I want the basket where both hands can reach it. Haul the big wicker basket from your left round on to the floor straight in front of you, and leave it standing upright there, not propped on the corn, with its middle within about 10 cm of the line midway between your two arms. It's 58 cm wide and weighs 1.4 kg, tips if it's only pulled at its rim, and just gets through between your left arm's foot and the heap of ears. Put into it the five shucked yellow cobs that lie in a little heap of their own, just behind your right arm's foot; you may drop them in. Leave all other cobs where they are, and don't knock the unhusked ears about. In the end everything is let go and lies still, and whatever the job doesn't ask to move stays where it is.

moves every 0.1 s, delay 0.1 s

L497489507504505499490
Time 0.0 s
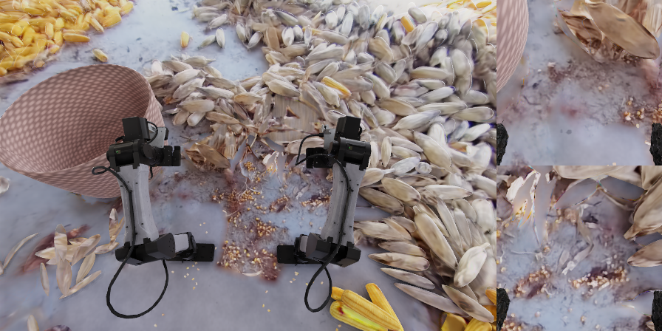C560 R562664350501589546600500498094 L423661354498586551600502501094

L494478514508510497490
L486460524515517497495
L484448529520523497500
L479446529522527499500
L476449527523529501500
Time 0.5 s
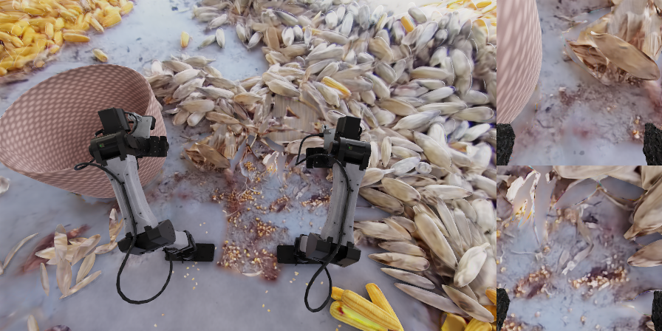C560 R562664350501589546600500498094 L414650362503578562600501494085

L470464523520527502500
L467477520518524503500
L477496516512520501500
L487507513508517500500
L500504509507513499500
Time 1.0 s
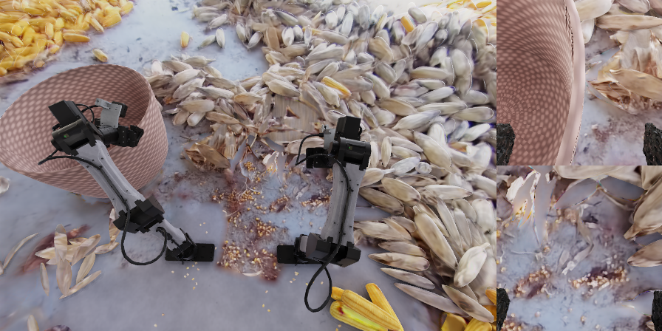C560 R562664350501589546600500498094 L395642371513566574597508477085

L505499506506510499500
L505496505505507499500
L505494504505506499500
L505495504505505498500
L504495504505505498500
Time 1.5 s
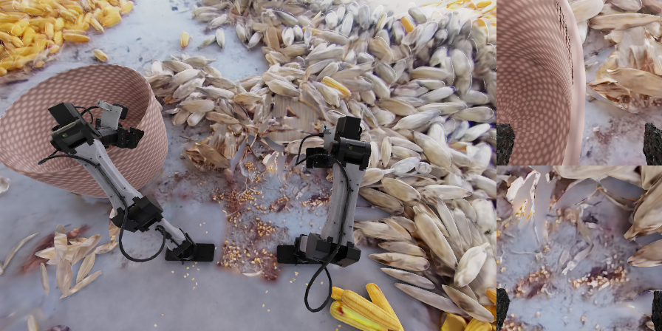C560 R562664350501589546600500498094 L395644372518564574595508470085

L503496504504504498500
L503498503502503499500
L502500502
hold
hold
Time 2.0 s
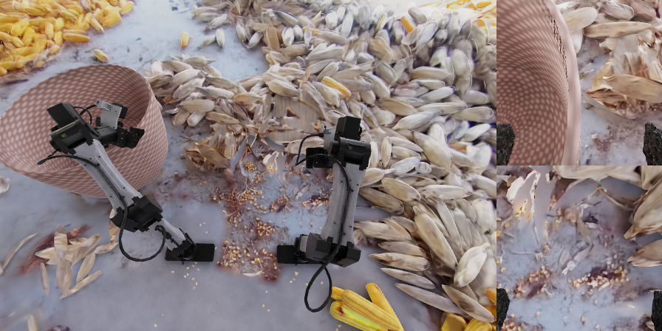C560 R562664350501589546600500498094 L396642373522561576594508467085

hold
hold
L499507508498499501500
L498514516495499501500
L497521523493498502500
L496526526490497502500
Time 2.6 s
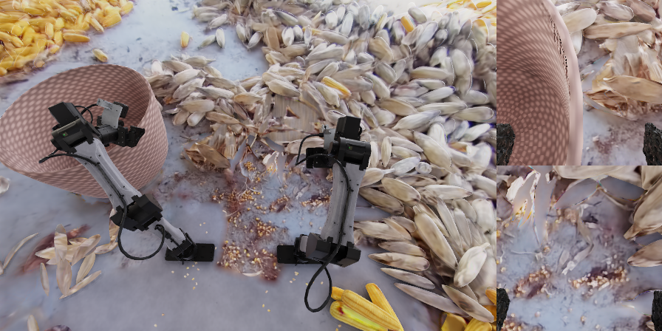C560 R562664350501589546600500498094 L396644376523562575593508465085

L494523524491495503500
L493518520492494504500
L493509512495494504500
L494501506497495504500
L495497501498495504500
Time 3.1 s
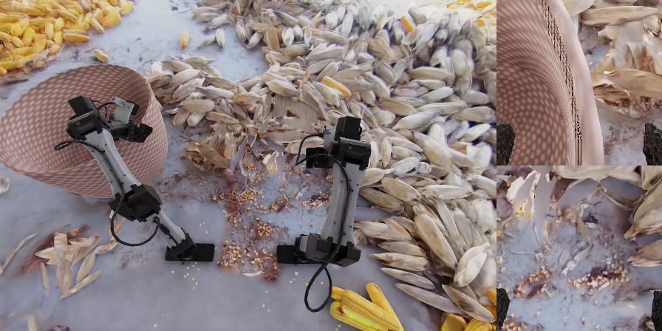C560 R562664350501589546600500498094 L396653384523569569593505464085

L496497500498496503500
L498499499498496502500
L498500499498496502500
L499501499498497501500
hold
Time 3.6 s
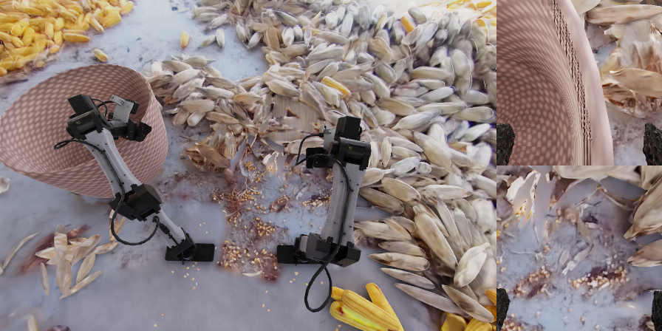C560 R562664350501589546600500498094 L395653385520570569594507466085

hold
L501498499
L501498499
L501498499
L501498499
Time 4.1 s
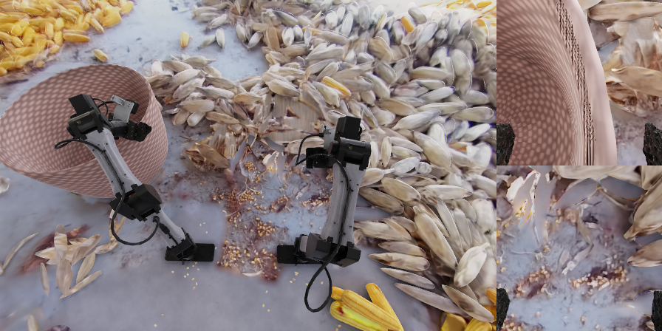C560 R562664350501589546600500498094 L395653385518571568594507468085

L501498499
L501498499
L501498499
L501498499
L501499499
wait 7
L501500499500500500460
L501500499500500500460
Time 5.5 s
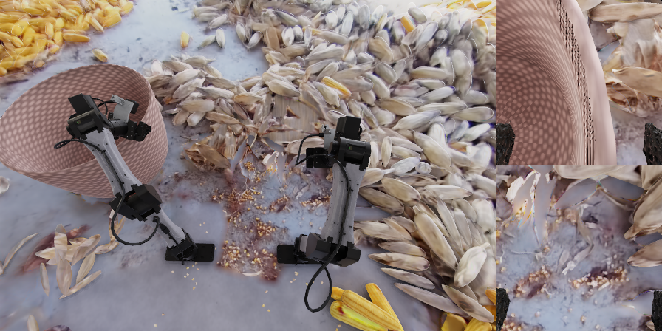C560 R562664350501589546600500498094 L395653385518570569594507468076

L501500499500500500460
L501500499500500500460
L501500499500500500465
L495500502501499502482
L499501505501502501484
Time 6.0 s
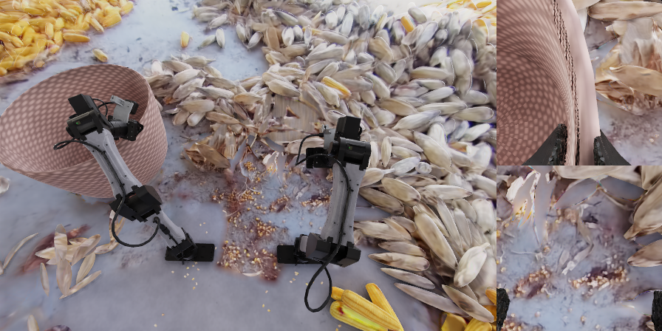C560 R562664350501589546600500498094 L395653383518571568595505470018

L499501505501502501484
L499501505501502502484
L499501505501502501490
L499500505
L499500505
L499500505
L499500504
L499500504
L499500504
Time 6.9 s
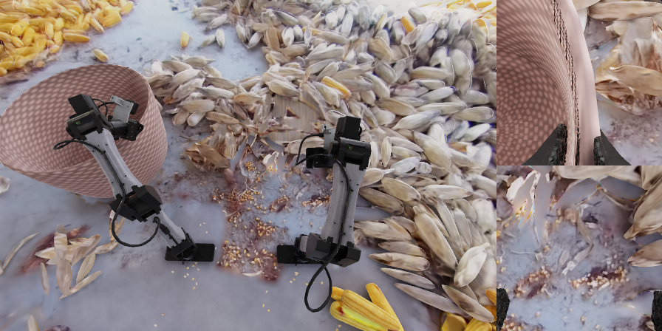C560 R562664350501589546600500498094 L395653383518571568595505470018

L499500504
L501488501501500500490
L504476499501498499490
L514469493501496498490
L526465485502494498490
L542469476502495497490
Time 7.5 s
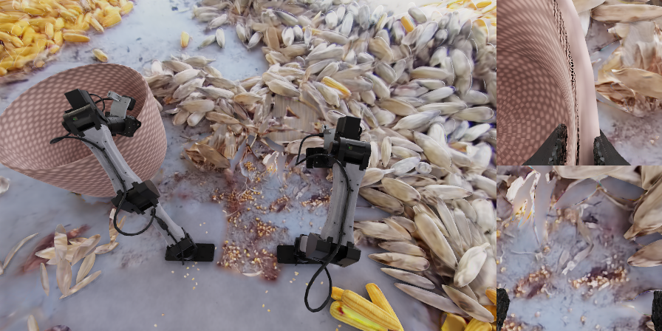C560 R562664350501589546600500498094 L394650385517572567595505471017

L553470469501496496490
L563470461502498496490
L569466455504498495490
L572468454504500495490
L569468458506501495490
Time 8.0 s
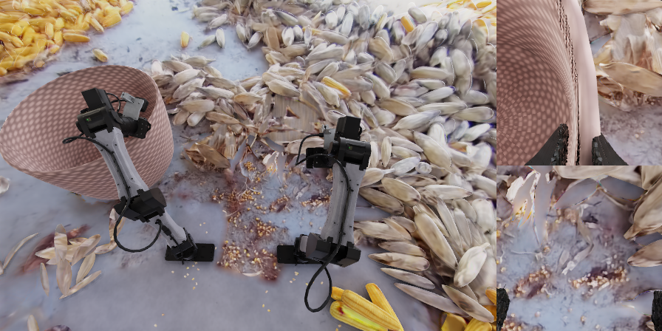C560 R562664350501589546600500498094 L406650381514576564596506473016

L564471463507502495490
L562474466508503495490
L561474467508503495490
L560472468509502495490
L560471467510503494490
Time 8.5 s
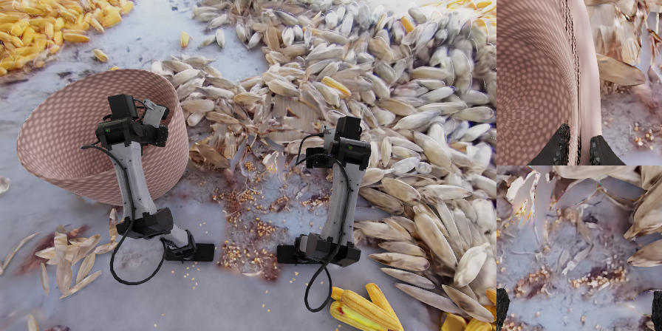C560 R562664350501589546600500498094 L425649371513578561595506471014

L559471467511503493490
L557471467511503493490
L555471469511503493490
L554472470511503493490
L551472472512502493490
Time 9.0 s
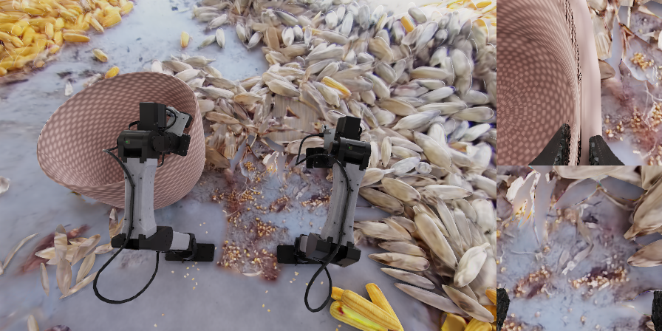C560 R562664350501589546600500498094 L445649361514579560594507468013

L549472472512502492490
L546471473512501492490
L544471475513501492490
L542472477513500491490
L539476479513499491490
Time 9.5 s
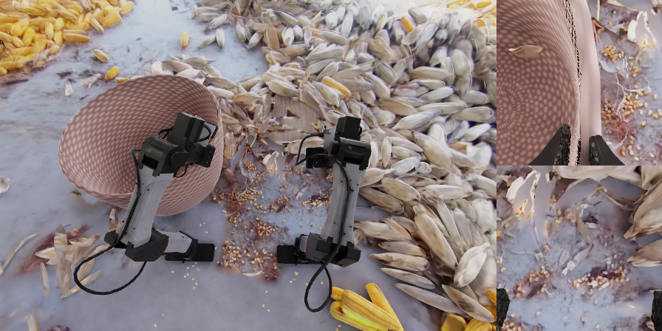C560 R562664350501589546600500498094 L465650351516580558592509462013

L537479483514498491490
L532482487514497491490
L528482491514496490490
L519480496513498489490
L513479500512498488490
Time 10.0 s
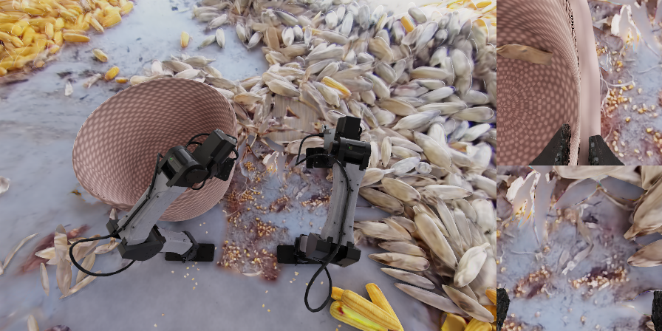C560 R562664350501589546600500498094 L477653343513579560591514461013

L508482503512498488490
L507487503512499489490
L507487503511499490490
L507487505509498491490
L506487506508497492490
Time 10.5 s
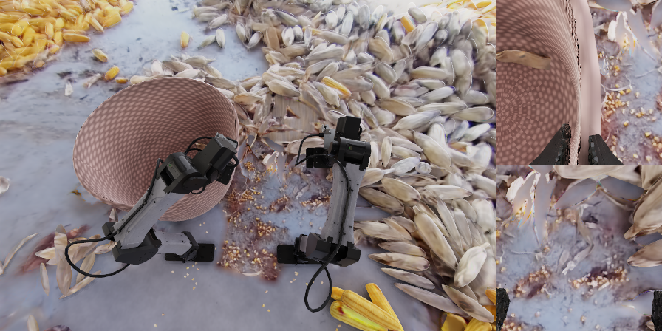C560 R562664350501589546600500498094 L478653342516576563591514460013

L507488507508497492490
L506488507508497492490
L507488507508497492490
L507487507508497492490
L506487507508497492490
L504483506508497492490
L502478506508497492490
L501476506508497492490
L500474505508497492490
L500474505508497492540
L500475505508498492540
L499478504507497492540
L493488501504495496528
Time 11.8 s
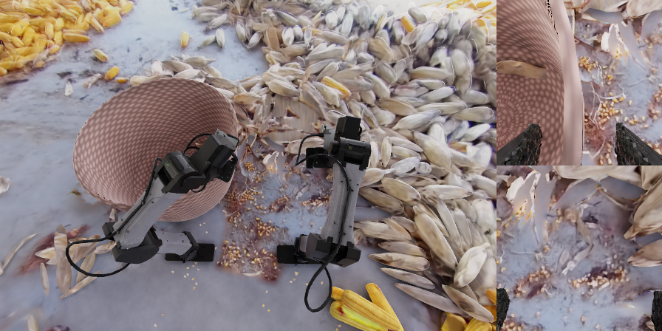C560 R562664350501589546600500498094 L480649343521573565590511458054

L490492500503494497521
L489492500502494497508
L490493499502494497500
L490493499502495497500
L490495499502495498500
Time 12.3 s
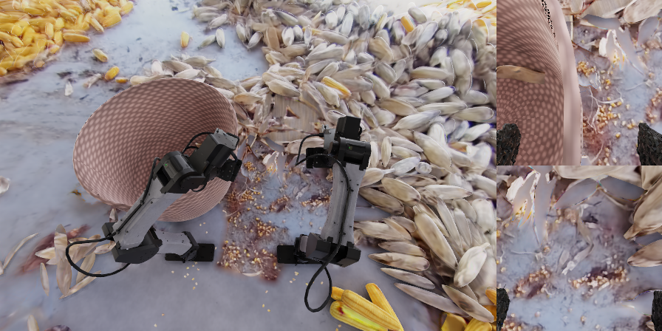C560 R562664350501589546600500498094 L481648343522572566590510458078

L491482494505494498500
L493470489508492499500
L471466490508485498500
L447475497506476499500
L423493504501468501500
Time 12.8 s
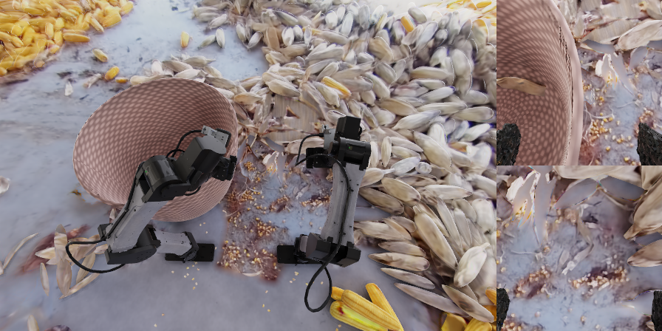C560 R562664350501589546600500498094 L477635340524562575594504466078

L410498504499465499500
L405500498498463498500
L409502493497464497500
L417506488495466497500
L422510486494467496500
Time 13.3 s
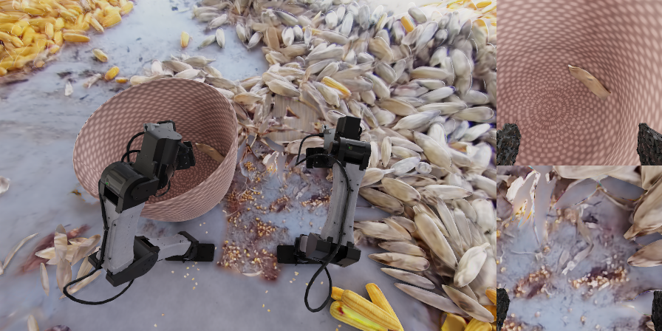C560 R562664350501589546600500498094 L440630343486559580598497520078

R488494509502499499490 L429512480493470495500
R477488518504497498490 L432513475493471494500
R461480527508496498494 L439514468493473493500
R455472533512497498500 L443514463494475493500
R449467531514499500500 L450515457494476492500
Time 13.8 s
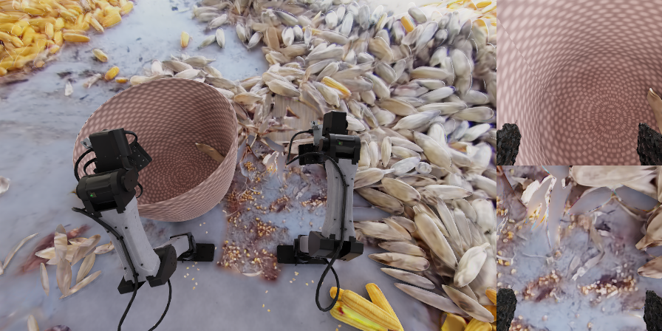C560 R552662355499588547600499506084 L403631331447563557569492572078

R448465530515500502500 L454516453495477491500
R446466525515502503500 L459519450495478490500
R444467521515502505500 L460522448495479488500
R442467515514502506500 L463528448495481486500
R442466512514503508500 L464534449496482484500
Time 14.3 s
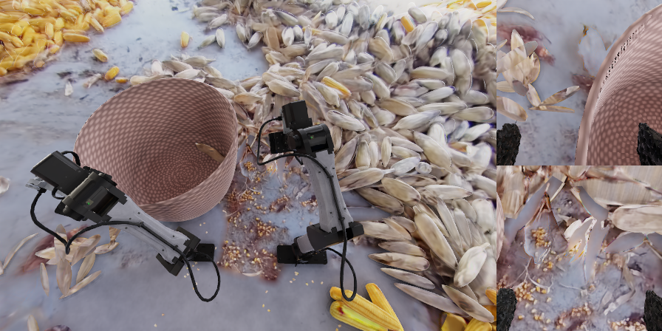C560 R527653364492581559599499515084 L381634304430568523523491597078

R441467507514503509500 L464541450497485481500
R440468503513503510500 L465547448499486479500
R442472501511503510500 L466551446501488479500
R443476502510504510500 L467553445502489479500
R455489505508506508500 L469552445503490481500
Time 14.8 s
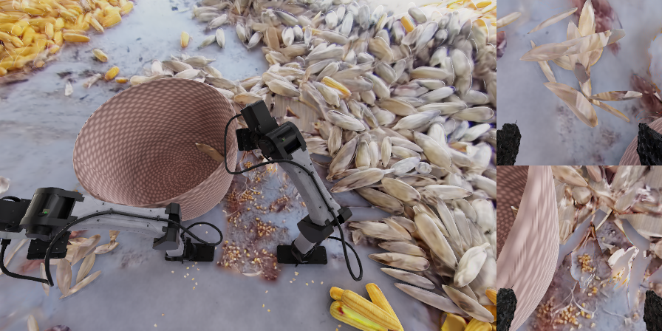C560 R499644364481572567597505522084 L366647278443582496485494599078

R465499508506506506500 L468550444503490483500
R482499510505507504500 L469554442504490484500
R493497510504506503500 L470556440504489485500
R497498509504505501500 L473555441503490487500
R498497506503503501500 L476554442503490488500
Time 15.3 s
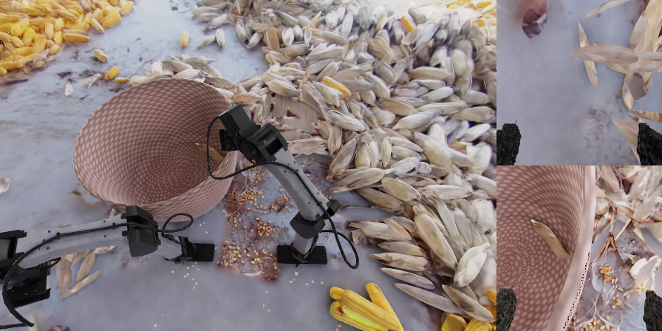C560 R488644365479568570598509520084 L354664253462592487462497592078

R498497506503503501500 L480548450502492490500
R498498505503502501500 L484541457501493491500
R498499504 L490526473500497495500
R498500503 L494514486
L498509494
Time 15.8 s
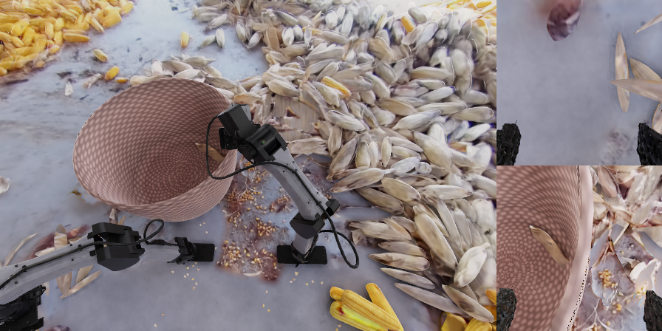C560 R488643366481566572598509518084 L347678237473595485451500587078

L500509497501501497500
L500509497501501497500
L501509497501501497500
L501509498501501497500
L500509498501501497500
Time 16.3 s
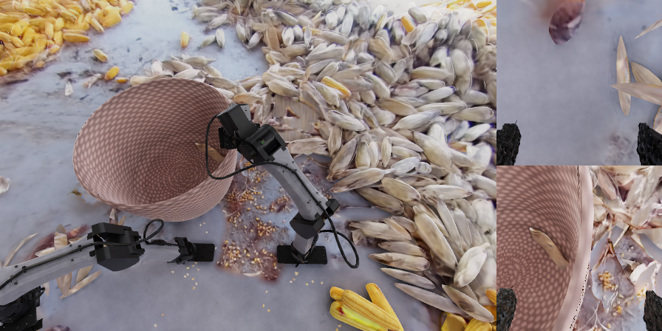C560 R488643367481566573598509518084 L347678236472595484450500587078

L500508499501502497500
L501506500
L501502500
hold
hold
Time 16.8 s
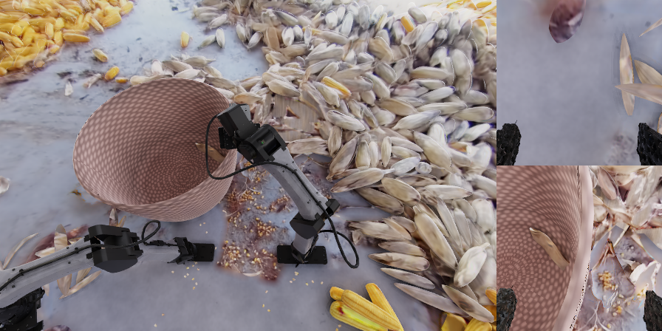C560 R488643367481566573598509518084 L346680235474595485452501588078

hold
hold
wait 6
R497507507498501499500
R494514514497501499500
R490520521496502498500
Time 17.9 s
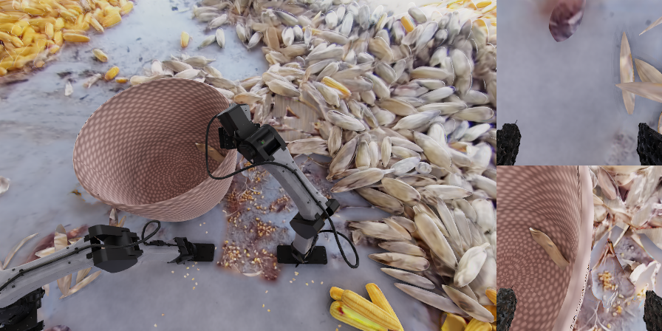C560 R488643367481566573598509518084 L347680235475596485452501588078

R487523526495502499500
R488520527496503500500
R491515526497503501500
R494506518499502503500
R496500511500501504500
